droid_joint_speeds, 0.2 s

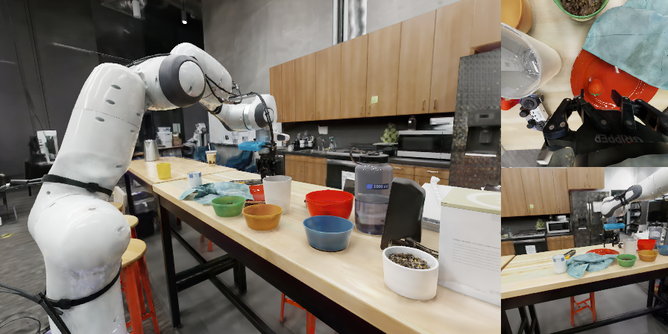R joints -9 22 7 -89 -3 111 26, 673 -29 71, -1 0 -100, 44 90 0, 66. Camera -179 -478 294, 84 52 -16, 52 -85 -6

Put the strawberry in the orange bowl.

[0.04, 0.00, -0.05, 0.01, 0.02, 0.00, -0.01, 0.25]
